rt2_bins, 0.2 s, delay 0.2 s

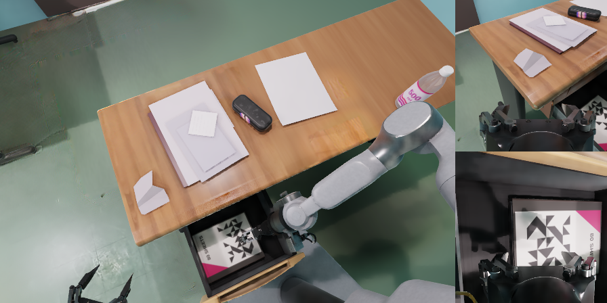R 310 3 45, 16 45 -88, 29 83 48, 88. L 490 324 351, 42 -61 -67, -82 -57 1, 87. Camera 358 78 1024, 24 -24 -94, -68 -73 1

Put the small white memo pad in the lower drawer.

0 127 128 144 130 128 126 0 134 112 136 128 128 127 1
